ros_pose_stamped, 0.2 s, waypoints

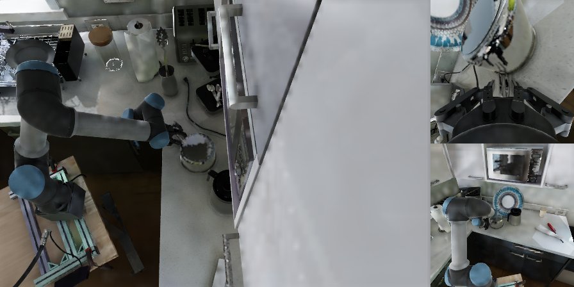R 568 243 37, 69 -1 -73, -65 -46 -61, 40. Camera 686 -410 1238, 3 45 -89, 100 -7 0
pose: {position: {x: 0.5681, y: 0.2435, z: 0.0370}, orientation: {x: -0.794, y: 0.482, z: -0.317, w: 0.189}}
gripper: {position: 0.0399}

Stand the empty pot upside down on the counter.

pose: {position: {x: 0.5631, y: 0.2414, z: 0.0433}, orientation: {x: -0.831, y: 0.462, z: -0.286, w: 0.118}}
